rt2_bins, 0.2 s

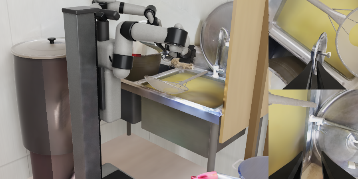R 471 -189 452, 85 10 -52, 50 12 86, 29. L 458 7 472, 35 -17 -92, -81 -55 -21, 7. Camera -1024 -1238 954, 66 67 -36, 71 -70 0

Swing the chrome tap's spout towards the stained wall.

0 142 108 133 128 137 116 173 129 129 128 129 127 128 255
